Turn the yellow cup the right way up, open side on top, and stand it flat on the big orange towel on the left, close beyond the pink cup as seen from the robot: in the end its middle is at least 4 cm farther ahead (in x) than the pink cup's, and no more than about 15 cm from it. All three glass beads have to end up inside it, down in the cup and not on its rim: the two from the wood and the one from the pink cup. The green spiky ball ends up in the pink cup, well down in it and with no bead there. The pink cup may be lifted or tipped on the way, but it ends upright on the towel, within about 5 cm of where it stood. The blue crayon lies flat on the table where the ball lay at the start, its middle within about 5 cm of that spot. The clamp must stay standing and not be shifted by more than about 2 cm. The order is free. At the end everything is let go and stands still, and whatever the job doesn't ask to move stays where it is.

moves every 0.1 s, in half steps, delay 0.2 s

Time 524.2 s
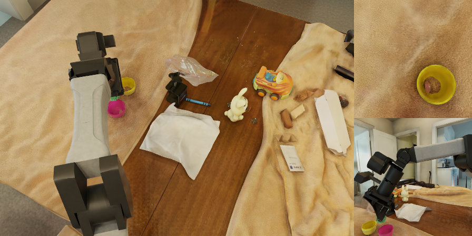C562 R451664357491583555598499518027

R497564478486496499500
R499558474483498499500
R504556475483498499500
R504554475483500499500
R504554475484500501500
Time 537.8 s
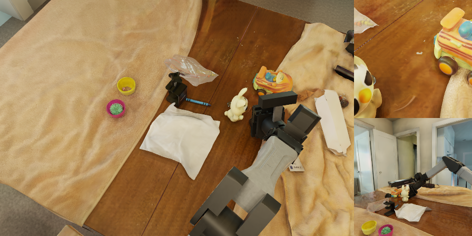C562 R560684345485554583598502517034

R500508500
R500508500
R500508500
R498508499
R498508499
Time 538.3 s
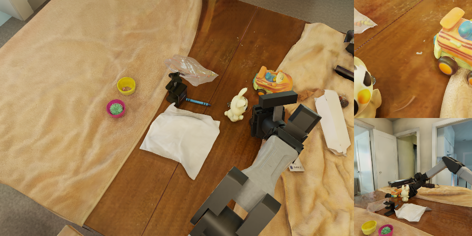C562 R560684345484554583598502517034

R500508497499502502495
R500508497499502502495
R500508497499502502495
R495506496498500503495
R495506496498500503495
R497506498499500502495
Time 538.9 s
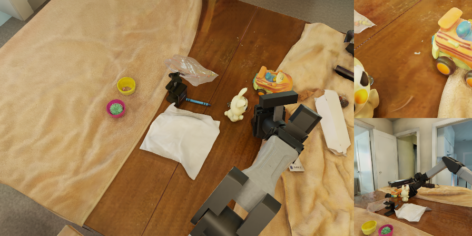C562 R561684345485554583599501517026

R497506498499500502495
R498506496499502502495
R498506496499500502495
R498506496499500502495
R497506498499500502495
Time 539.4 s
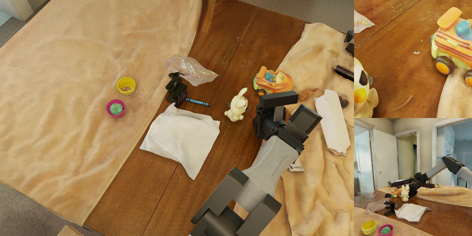C562 R561684345485554583599501517017

R497506498499500502507
R497506498
R497506498
R497506498
R497506498
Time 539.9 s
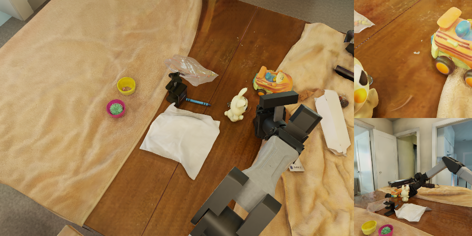C562 R561684345485554583599501517016

R497506498
R497506498
R497506498
R499480484
R501454476
R498430463
R501404456
R498386443505500494500
R495366441512500487500
R486358452516498482500
R477350470521496479500
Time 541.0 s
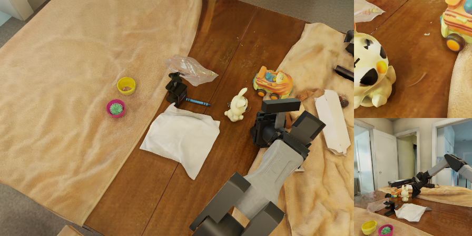C562 R557683335481560578598513514016

R458364493520494477500
R438384508516494479500
R455402516515496481500
R445412526513498482500
R442414526512500481500
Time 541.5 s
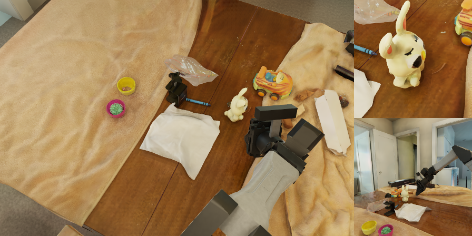C562 R548674326482560578598511514016

R431414525511502483500
R449410527513502482500
R453408529515502484500
R449412531512504484500
R440414532512504484500
